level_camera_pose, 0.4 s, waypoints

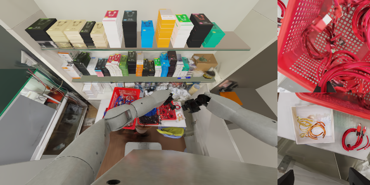R 430 746 271, -10 100 -1, -29 -2 96, 59. L 275 810 360, 23 97 8, -86 24 -45, 6. Base. Head 0 60. Camera 934, 0 86 51, 100 0 0
R607687318490600499471498596059 L569702340523597508414524455006 B500500500 E500500

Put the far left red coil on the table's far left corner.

R607686318490599499470498595059 L568694342524597509414525455000 B500500499 E500501
